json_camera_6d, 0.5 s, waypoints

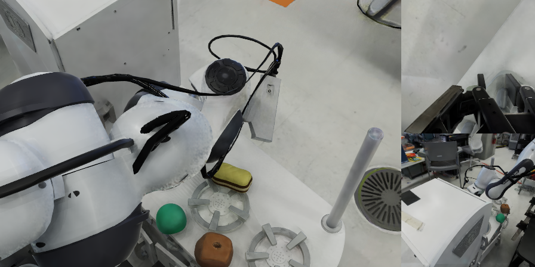R 59 -21 1153, 5 22 97, -15 97 -21, 30. Camera 1017, 0 -54 -84
{"arm": {"position": [0.059, -0.021, 1.153], "rotation": [0.988, 0.136, -0.079, -0.150, 0.966, -0.209], "gripper": 0.030}}

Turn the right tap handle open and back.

{"arm": {"position": [0.053, -0.030, 1.162], "rotation": [0.989, -0.146, 0.005, 0.144, 0.962, -0.232], "gripper": 0.030}}
